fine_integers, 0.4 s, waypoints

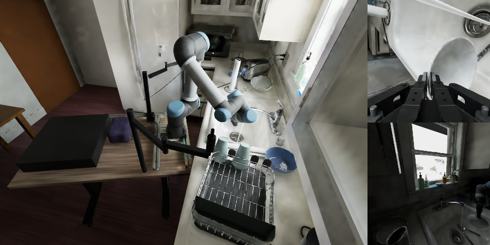R 378 -23 97, -5 77 -64, 5 -63 -77, 6. Camera -25 -951 877, 6 75 -66, 100 -8 0
37813,-2272,9718,-22587,-802,308,571

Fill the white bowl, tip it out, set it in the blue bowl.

37876,-2702,9875,-22422,-614,294,9
